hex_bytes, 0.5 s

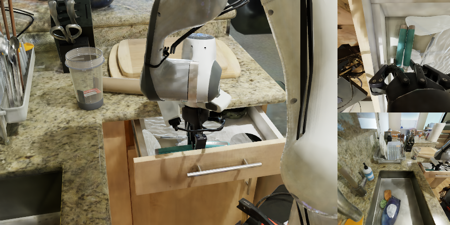R 72 660 817, 0 100 0, -21 0 98, 51. Camera 555, 0 54 84, 100 0 0

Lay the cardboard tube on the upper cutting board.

8017D06BD800800800413
